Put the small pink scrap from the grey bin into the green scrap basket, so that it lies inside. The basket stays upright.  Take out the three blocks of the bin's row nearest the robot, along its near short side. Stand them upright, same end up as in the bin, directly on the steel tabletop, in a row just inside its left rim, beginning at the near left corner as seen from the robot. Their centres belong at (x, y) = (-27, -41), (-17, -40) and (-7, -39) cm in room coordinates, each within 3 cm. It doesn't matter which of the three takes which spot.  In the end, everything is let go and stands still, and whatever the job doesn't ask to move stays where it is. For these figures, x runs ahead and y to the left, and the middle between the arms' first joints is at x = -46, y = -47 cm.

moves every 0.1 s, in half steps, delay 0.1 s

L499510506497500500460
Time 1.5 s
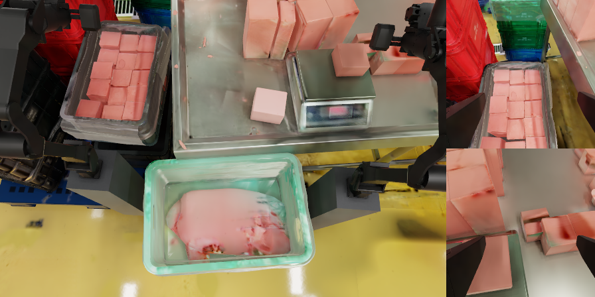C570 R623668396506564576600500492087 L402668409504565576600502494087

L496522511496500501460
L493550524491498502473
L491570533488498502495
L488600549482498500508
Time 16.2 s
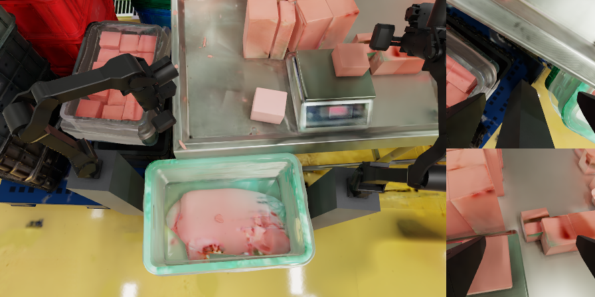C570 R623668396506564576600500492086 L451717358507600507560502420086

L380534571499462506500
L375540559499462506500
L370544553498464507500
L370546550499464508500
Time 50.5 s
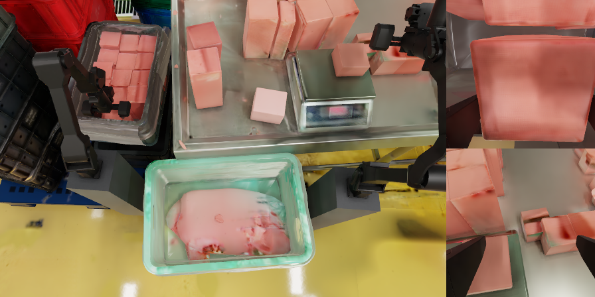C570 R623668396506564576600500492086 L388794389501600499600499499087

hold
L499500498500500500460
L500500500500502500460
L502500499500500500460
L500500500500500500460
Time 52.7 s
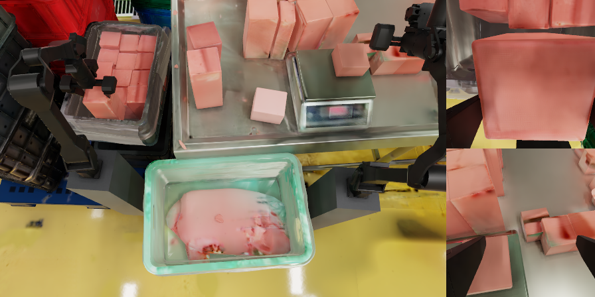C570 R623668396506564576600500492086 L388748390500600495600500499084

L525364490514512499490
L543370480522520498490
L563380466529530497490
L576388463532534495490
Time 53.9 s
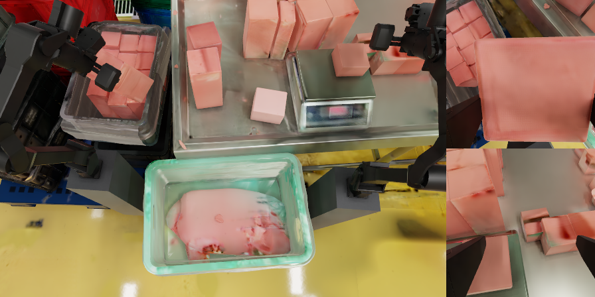C570 R623668396506564576600500492086 L424682370524591535583500444084

L592442442520536483490
L593458439517536486490
L593474439513534487490
L593478439511534488490
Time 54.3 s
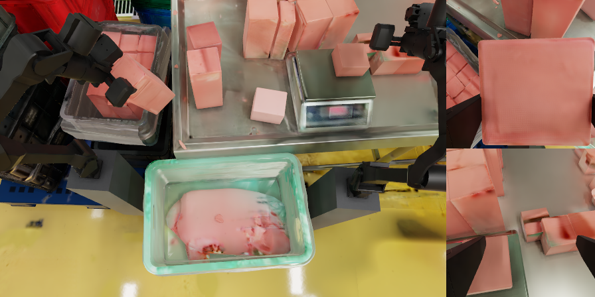C570 R623668396506564576600500492086 L442674358540584536566501425084

L592482445510534490490
L593484449510534490490
L587492477503534495490
L584498501499534498490
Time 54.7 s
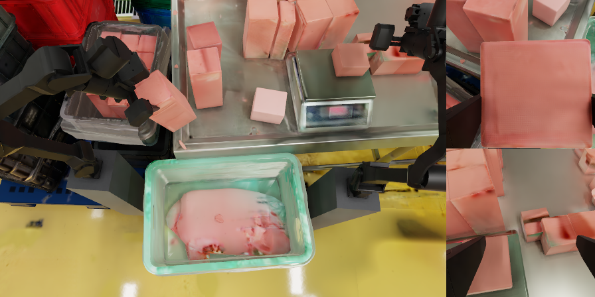C570 R623668396506564576600500492086 L461674348550582529546503411084

L577502522500534503490
L574504524499532506490
L572502524499532506490
L570502522498532504490
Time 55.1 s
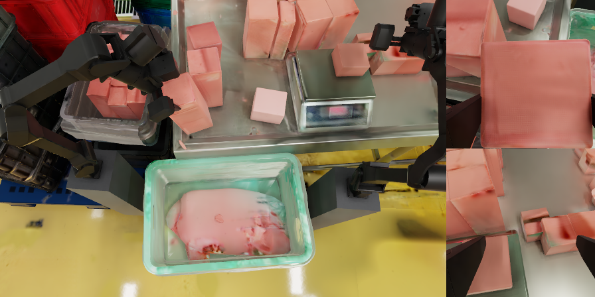C570 R623668396506564576600500492086 L475678352549586515525502403084

L552498516501524502490
L536494509502516499490
L518488503502508496490
L507486499501504494490
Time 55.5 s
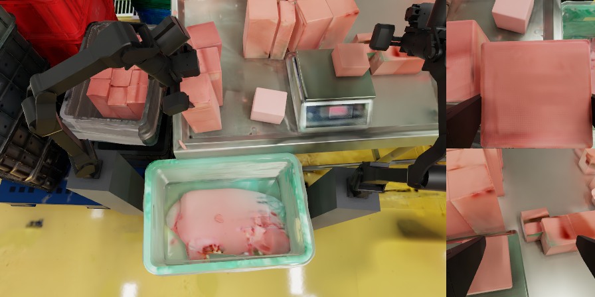C570 R623668396506564576600500492086 L484681355547588506511501401084

L503482497502502493490
L503484500502500493490
L503484497502500493490
L503482497502500493490
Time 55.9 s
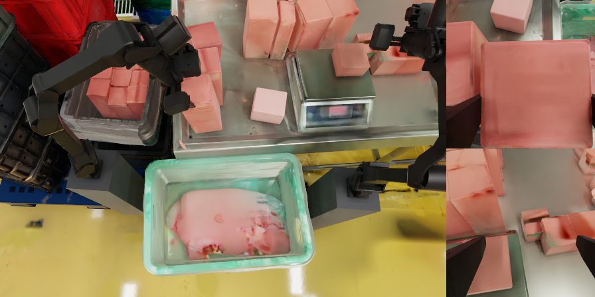C570 R623668396506564576600500492086 L485681355547588506511501401084

L503486497
L501492502
hold
hold
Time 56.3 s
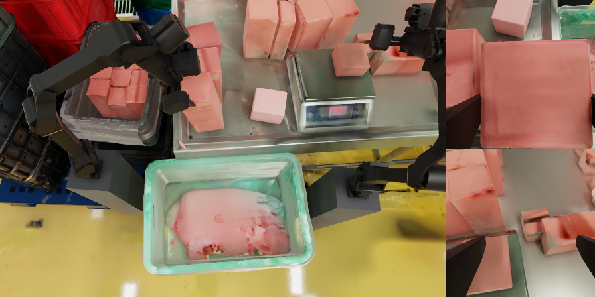C570 R623668396506564576600500492086 L485679355549587506510501401084

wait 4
L503504500499500506490
L507512502499500511490
L510516502498500517490
L513522503498500520490
L513524503499500521490
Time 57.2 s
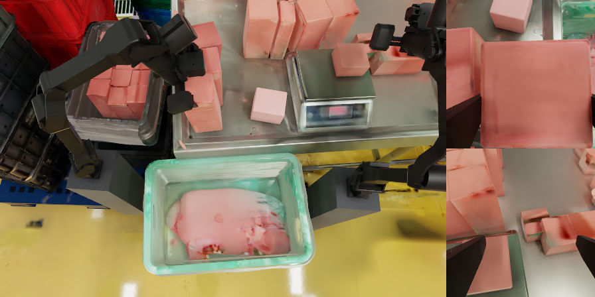C570 R623668396506564576600500492086 L487681355542591506510501401084

L510526502499500521490
L507526502499500514490
L503528500498500510490
L500526500499500506490
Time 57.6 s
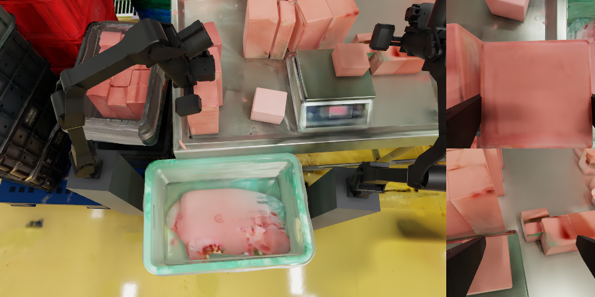C570 R623668396506564576600500492086 L489686355532595505509502400084

L497524500
L497516500
L497508500
L498506501
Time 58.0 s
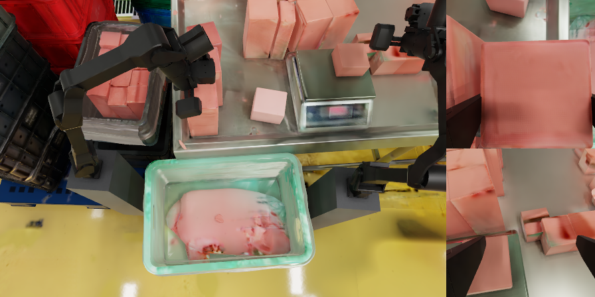C570 R623668396506564576600500492086 L488688355531595505509502400084

L498506501
L500508500
L500508500
L498506501
L498504501
L500504500
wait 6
L500500500498500501514
hold
hold
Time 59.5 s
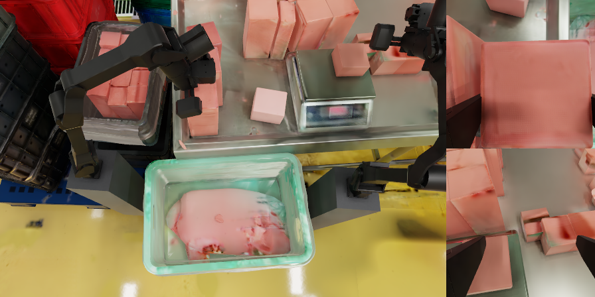C570 R623668396506564576600500492086 L488688355531595504510502400085

hold
hold
hold
hold
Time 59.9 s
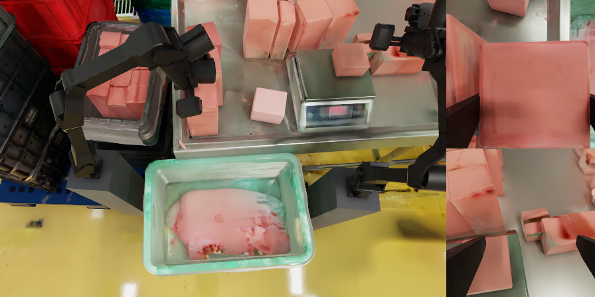C570 R623668396506564576600500492086 L488688356531595505510502401087

L500492500
L499482498
L492468499
L486454499502498499500
L463462496500488497500
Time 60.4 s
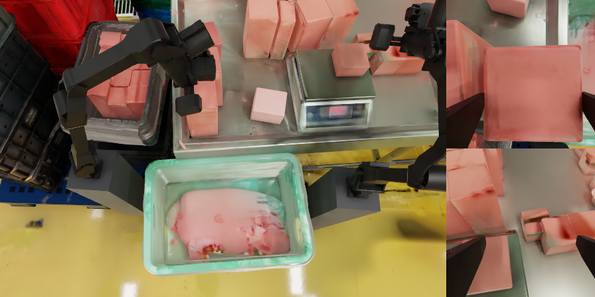C570 R623668396506564576600500492086 L488684356531595505510502401087

L444476495497480500500
L419482496497470500500
L407480494497466500500
L411482496499468498500
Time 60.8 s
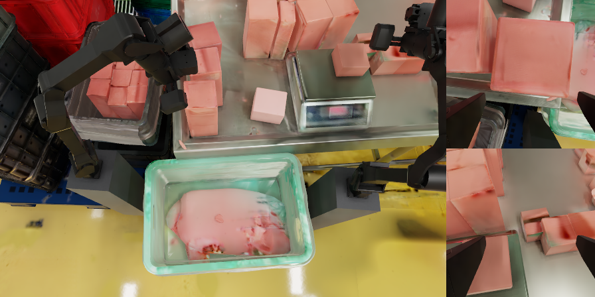C570 R623668396506564576600500492086 L476678354533594509524501403087

L424486495499472498500
L447490495498480501500
L466496500500488497500
L484500500
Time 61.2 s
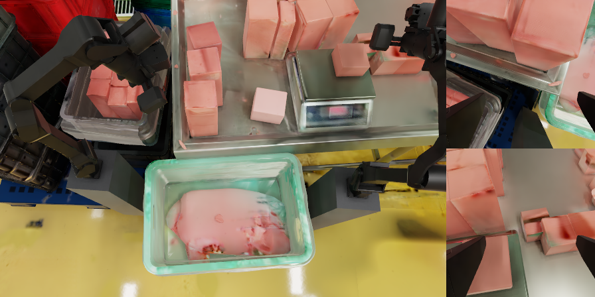C570 R623668396506564576600500492086 L463675353534593515541500409087

L493502501
hold
hold
hold
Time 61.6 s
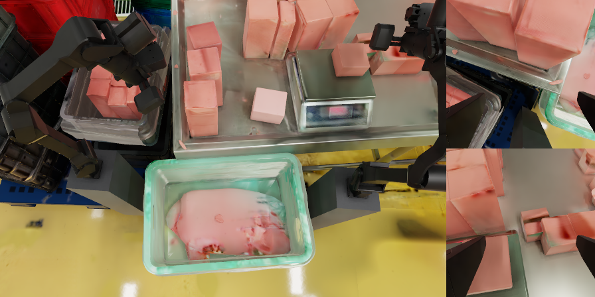C570 R623668396506564576600500492086 L461675353534593516542500409087

hold
hold
hold
hold
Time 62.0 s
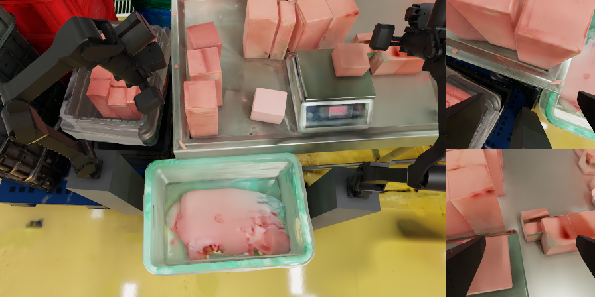C570 R623668396506564576600500492086 L461675353534593516542500409087

hold
hold
hold
hold
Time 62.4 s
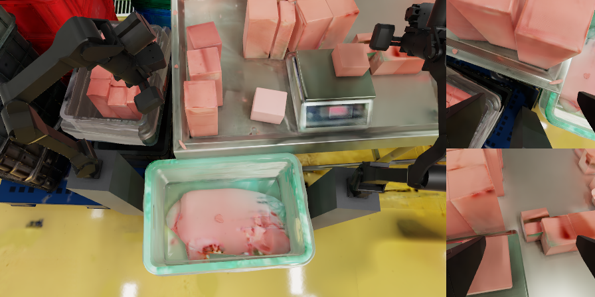C570 R623668396506564576600500492086 L461675353534593516542500409087

hold
hold
hold
hold
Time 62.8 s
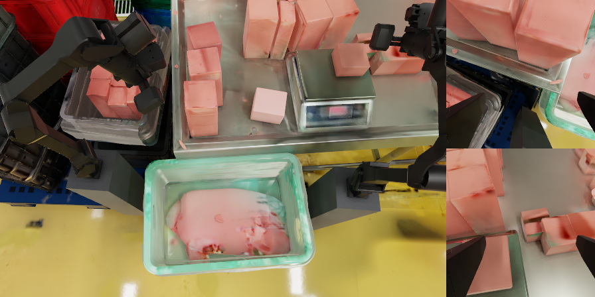C570 R623668396506564576600500492086 L461675353534593516542500409087

done
